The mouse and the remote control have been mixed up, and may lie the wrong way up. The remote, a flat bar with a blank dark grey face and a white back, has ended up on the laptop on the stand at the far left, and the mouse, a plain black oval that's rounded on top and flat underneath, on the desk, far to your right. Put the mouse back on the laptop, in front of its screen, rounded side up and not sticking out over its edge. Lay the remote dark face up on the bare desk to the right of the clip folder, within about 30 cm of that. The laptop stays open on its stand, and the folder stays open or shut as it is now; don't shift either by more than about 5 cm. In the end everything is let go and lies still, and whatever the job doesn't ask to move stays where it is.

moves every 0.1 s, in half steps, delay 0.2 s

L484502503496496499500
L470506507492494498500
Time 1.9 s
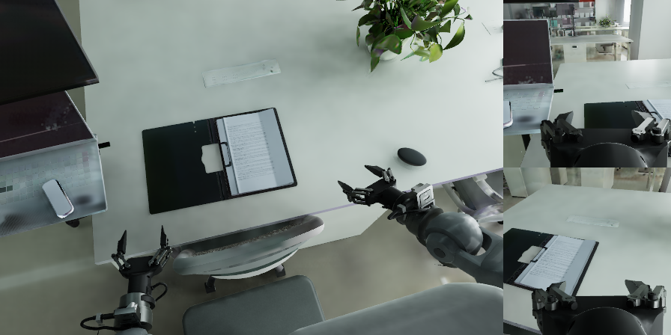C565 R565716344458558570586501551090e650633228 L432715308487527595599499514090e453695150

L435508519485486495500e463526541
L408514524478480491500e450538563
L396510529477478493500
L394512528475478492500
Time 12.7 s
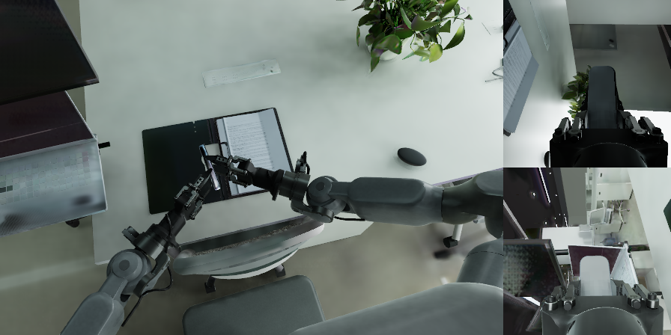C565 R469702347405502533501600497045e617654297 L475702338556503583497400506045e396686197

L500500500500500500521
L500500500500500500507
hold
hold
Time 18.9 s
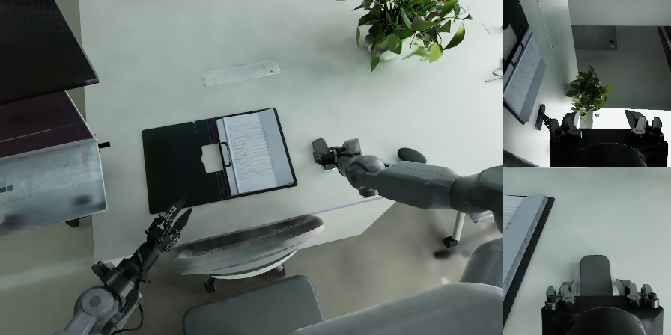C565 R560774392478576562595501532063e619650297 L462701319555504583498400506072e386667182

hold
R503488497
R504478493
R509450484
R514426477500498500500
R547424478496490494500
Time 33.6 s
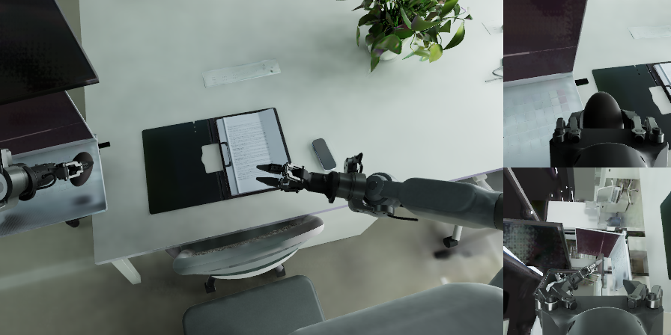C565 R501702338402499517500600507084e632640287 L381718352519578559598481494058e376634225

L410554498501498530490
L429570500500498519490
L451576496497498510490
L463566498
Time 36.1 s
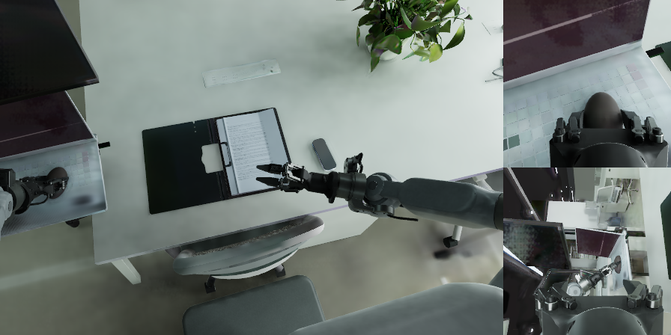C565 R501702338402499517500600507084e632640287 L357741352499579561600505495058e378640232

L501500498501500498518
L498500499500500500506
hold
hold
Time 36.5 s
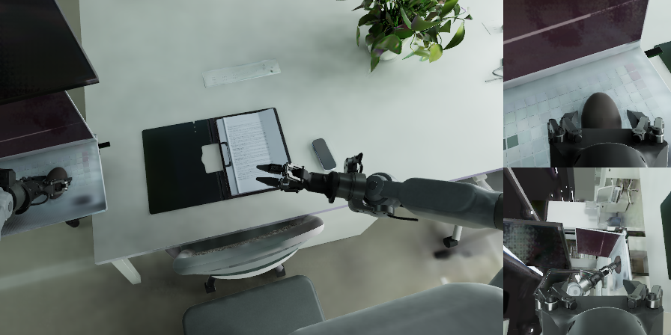C565 R501702338402499517500600507084e632640287 L357741352500579561600504495077e378640232

hold
L500478487
L501456473
L498436468
L504430468
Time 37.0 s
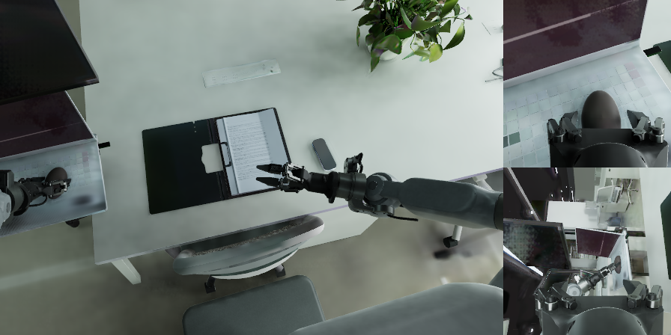C565 R501702338402499517500600507084e632640287 L356737349499579561600504495077e377638228

L507418465
L507410460
L507404460
L509404461
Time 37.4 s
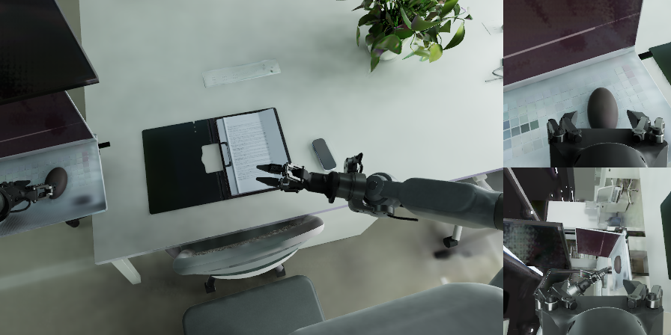C565 R501702338402499517500600507084e632640287 L356722340499580560600504495077e374633216

L509440480
L507476498
L506500500
hold
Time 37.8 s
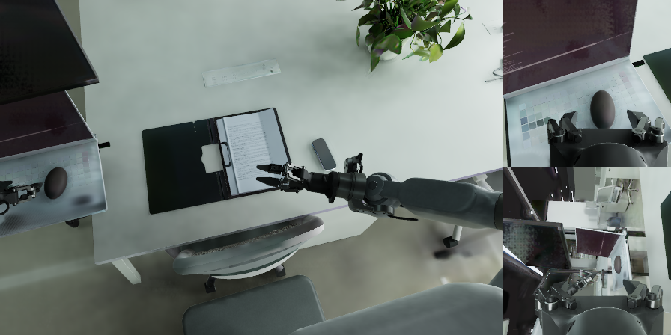C565 R501702338402499517500600507084e632640287 L357710335500579561600504495077e373629207

hold
hold
hold
hold
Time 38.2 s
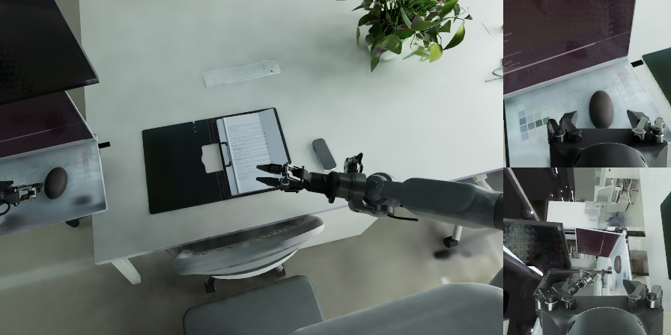C565 R501702338402499517500600507084e632640287 L357710335500579561600504495077e373629207

hold
hold
hold
hold
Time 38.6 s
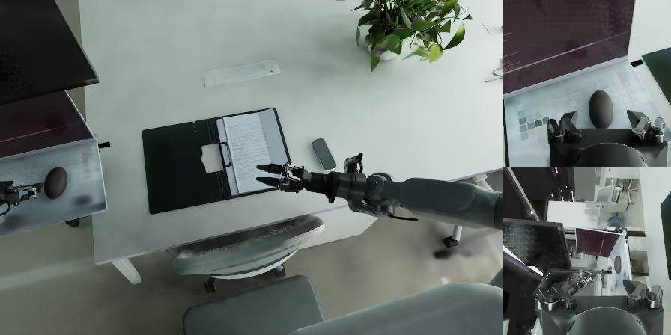C565 R501702338402499517500600507084e632640287 L357710335500579561600504495077e373629207

hold
hold
hold
hold
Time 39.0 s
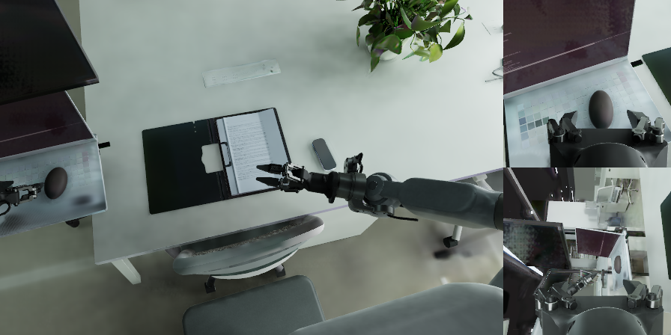C565 R501702338402499517500600507084e632640287 L357710335500579561600504495077e373629207

done
